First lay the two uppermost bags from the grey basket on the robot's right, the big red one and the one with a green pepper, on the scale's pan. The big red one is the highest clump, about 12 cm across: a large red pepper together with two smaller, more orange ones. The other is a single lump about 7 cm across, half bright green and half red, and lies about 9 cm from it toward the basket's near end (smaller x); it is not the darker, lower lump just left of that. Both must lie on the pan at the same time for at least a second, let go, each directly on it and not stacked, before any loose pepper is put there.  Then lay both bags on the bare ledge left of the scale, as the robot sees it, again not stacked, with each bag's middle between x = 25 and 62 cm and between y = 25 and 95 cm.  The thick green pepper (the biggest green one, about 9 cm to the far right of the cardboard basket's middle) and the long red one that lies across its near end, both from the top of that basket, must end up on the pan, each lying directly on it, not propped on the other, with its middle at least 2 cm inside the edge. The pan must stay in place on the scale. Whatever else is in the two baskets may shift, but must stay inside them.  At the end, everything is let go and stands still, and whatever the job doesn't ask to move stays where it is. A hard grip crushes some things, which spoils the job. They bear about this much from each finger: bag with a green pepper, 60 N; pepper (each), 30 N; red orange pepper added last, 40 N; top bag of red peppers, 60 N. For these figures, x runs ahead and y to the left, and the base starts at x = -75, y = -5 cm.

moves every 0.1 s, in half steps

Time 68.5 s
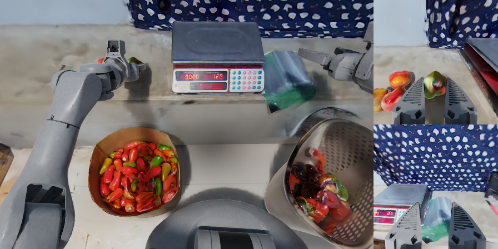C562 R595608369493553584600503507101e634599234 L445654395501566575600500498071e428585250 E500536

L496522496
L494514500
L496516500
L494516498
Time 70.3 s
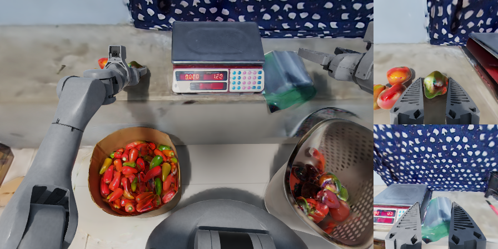C562 R595608369493553584600503507101e634599234 L444658394500566575600501499091e429586250 E500536

L504500500500500500519
hold
hold
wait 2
L501468474504500500500
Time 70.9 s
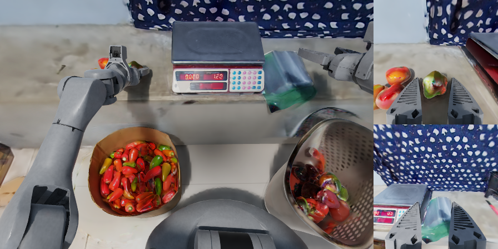C562 R595608369493553584600503507101e634599234 L444658394500566575600501499102e429586250 E500536

L501436450508500500500
L525444437506508508494
L545456435503514514494
L555476439501518514488
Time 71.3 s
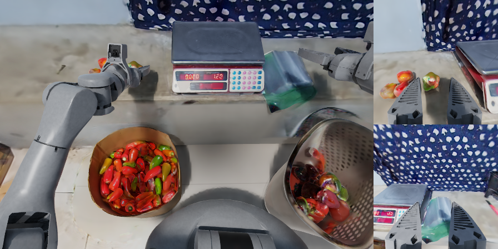C562 R595608369493553584600503507101e634599234 L450643384501561579600506494093e420589239 E500536

L551494441499520514488
L539506452497518510488
L523514447496516504488
L516526433496516500488
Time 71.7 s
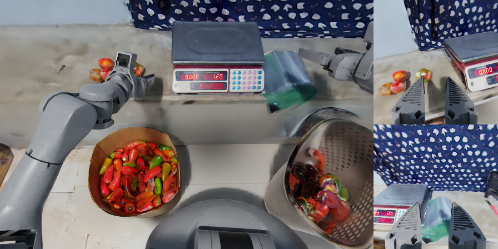C562 R595608369493553584600503507101e634599234 L457643373507562578598512481071e416588233 E500536

L510530433496514500488
L506534434494514500491
L506536430494516498500e473492447
L503534436494514498500e477492451
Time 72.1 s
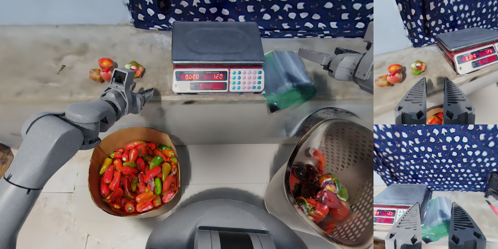C562 R595608369493553584600503507101e634599234 L459648361516564575595510471059e410586223 E500536

L500544432494512500500
L498540432494514498500
L500542434492514498500
L496542434494512498500
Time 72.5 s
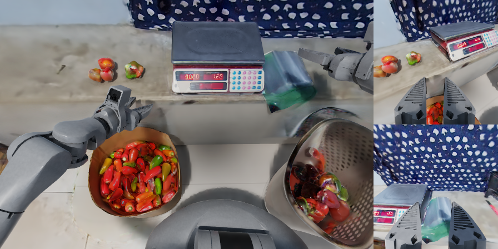C562 R595608369493553584600503507101e634599234 L458654349523566572592508463059e406582213 E500536

L500544430494514496500e487492451
L502550430492512498500e492504454
L500560430492512498500
L502558432492516498500
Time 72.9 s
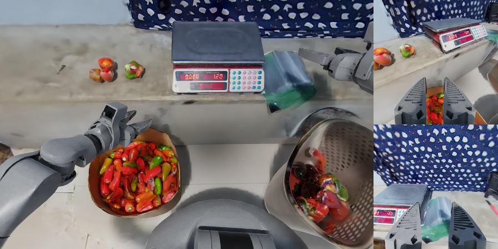C562 R595608369493553584600503507101e634599234 L458660337531567567589505454059e404580205 E500536

L495556438492514500500
L491554442494512500500e498520464
L493558440494514500500e500528464
L499560440492512496500
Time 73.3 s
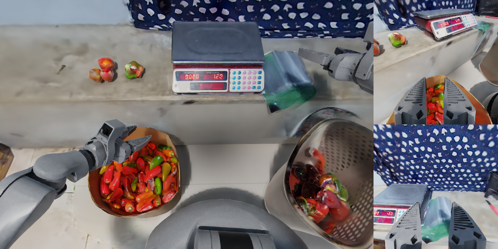C562 R595608369493553584600503507101e634599234 L457669328537569562584504446059e403581199 E500536

L495554448494514498500
L491558450496514500500
L490554455496514502500e501516484
L492558454494514502500e503522488
